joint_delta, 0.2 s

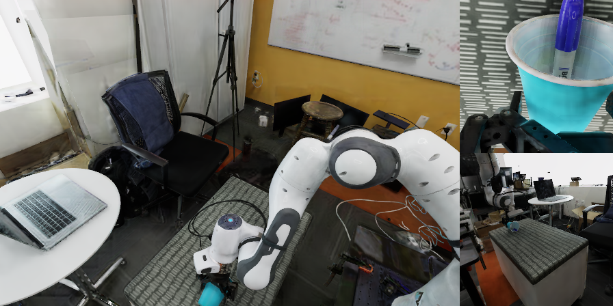R joints -12 61 22 -110 -27 168 -68, 537 185 40, -2 24 -97, -100 -4 1, 88. Camera 360 471 951, 38 -68 -62, -85 -52 6

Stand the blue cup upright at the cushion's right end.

R505509495512499501500500
